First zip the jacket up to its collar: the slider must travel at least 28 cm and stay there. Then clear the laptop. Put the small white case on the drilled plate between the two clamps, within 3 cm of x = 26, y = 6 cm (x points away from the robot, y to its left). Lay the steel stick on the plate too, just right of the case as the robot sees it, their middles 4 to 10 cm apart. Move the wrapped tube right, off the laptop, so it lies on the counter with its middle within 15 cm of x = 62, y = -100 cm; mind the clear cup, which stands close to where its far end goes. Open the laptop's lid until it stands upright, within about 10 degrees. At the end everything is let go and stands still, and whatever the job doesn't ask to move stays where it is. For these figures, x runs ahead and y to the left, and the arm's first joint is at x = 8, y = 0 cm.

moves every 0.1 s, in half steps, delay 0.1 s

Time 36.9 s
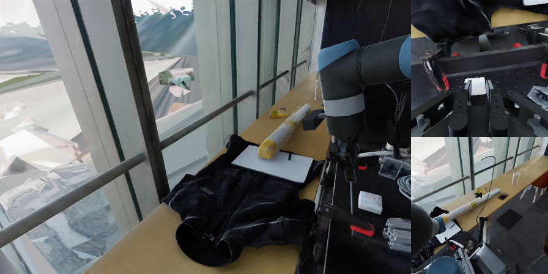C525 R585581356519596482570499572026

R444532728506590502500
R466554750504596501500
R492576761504598501500
R520594754501596503500
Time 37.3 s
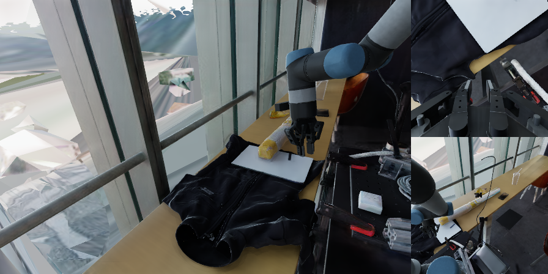C525 R576587398506597478597499523026

R543604728502588501500
R556604690499576502500
R554588641499560502500
R539560585497538501500
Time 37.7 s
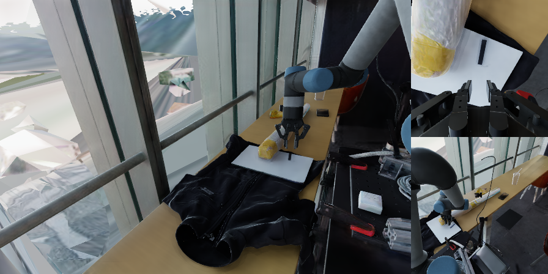C525 R583605437494598479596500471026

R519528536498518499500
R508510509
hold
hold
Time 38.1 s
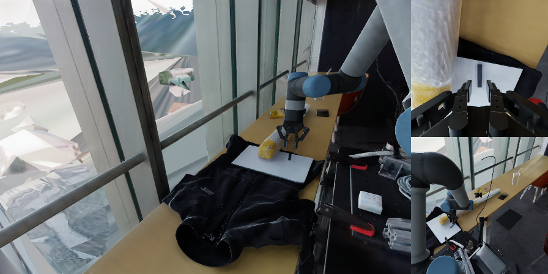C525 R586610445491597479591500459026

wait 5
R501512498
R501522498
R499530497
R499532496
R499528496
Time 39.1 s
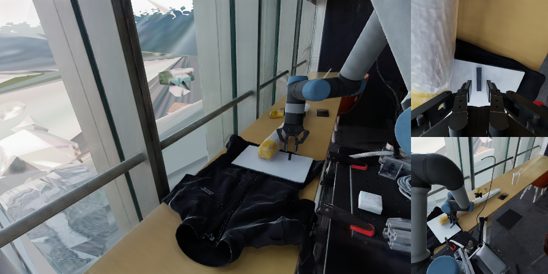C525 R587614445491597479591500459026

R499524497
R499516497
R499512497
R499506497
